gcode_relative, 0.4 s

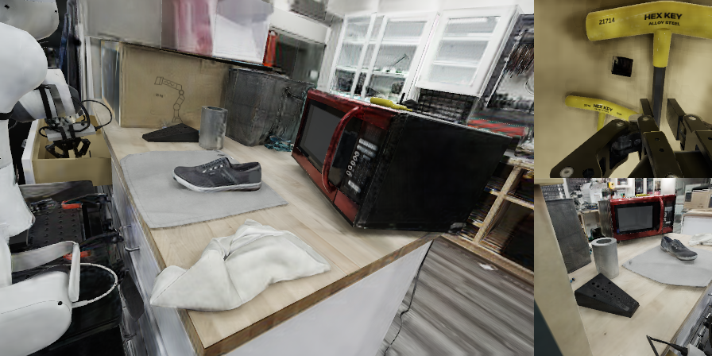R 166 481 -129, 14 13 -98, -98 -14 -16, 20. Camera 134 -662 310, 61 70 -37, 78 -60 18

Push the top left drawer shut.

G91 G1 X-5.3 Y-7.6 Z51.8 A3.2 B1.5 C-0.6 S22.0
